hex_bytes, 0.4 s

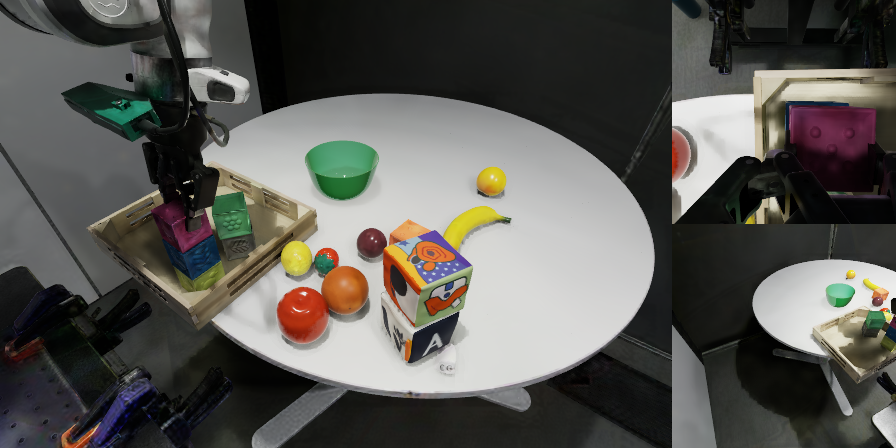R -230 339 423, -17 97 -20, -77 0 63, 48. Camera 487, -2 65 76, 100 3 0

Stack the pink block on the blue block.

802801800800800800E8F
